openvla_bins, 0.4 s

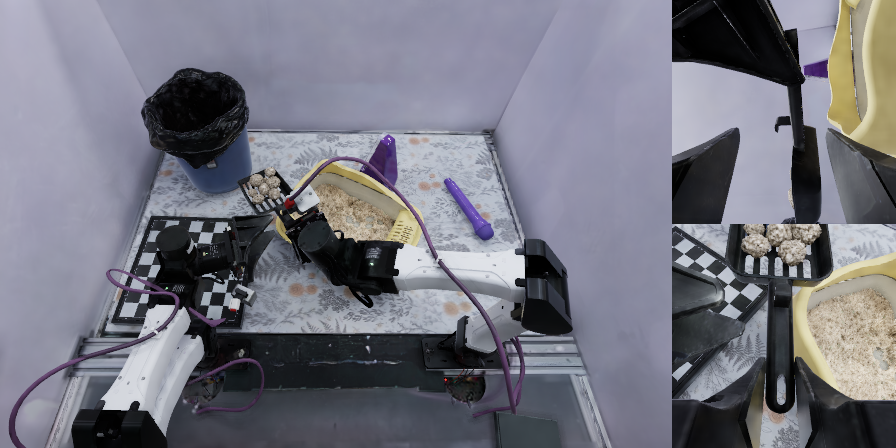R -83 15 758, -54 -48 69, 82 -49 30, 22. L -144 12 755, 95 -22 20, -8 46 89, 70. Camera 887, 2 -54 -84

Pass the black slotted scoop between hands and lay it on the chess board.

128 128 128 128 128 128 0 148 126 133 125 132 130 210
